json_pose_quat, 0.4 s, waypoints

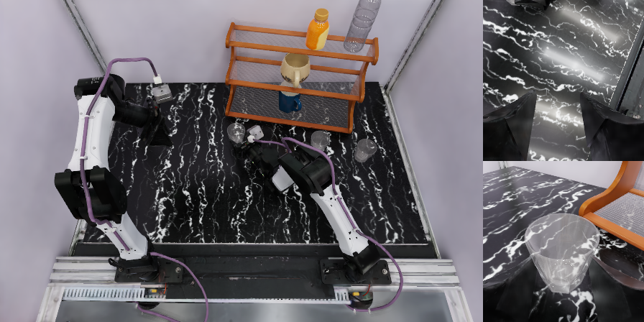R 474 48 44, 80 59 11, 60 -80 0, 58. L 329 241 258, 16 -74 -65, -89 -39 22, 51. Camera -168 9 967, 50 2 -86, 1 -100 -2
{"right": {"position": [0.474, 0.048, 0.044], "rotation": [0.233, -0.632, -0.210, -0.709], "gripper": 0.058}, "left": {"position": [0.329, 0.241, 0.258], "rotation": [0.308, 0.783, -0.458, 0.285], "gripper": 0.051}}

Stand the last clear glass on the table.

{"right": {"position": [0.472, 0.047, 0.043], "gripper": 0.030}, "left": {"rotation": [0.309, 0.783, -0.458, 0.286], "gripper": 0.049}}
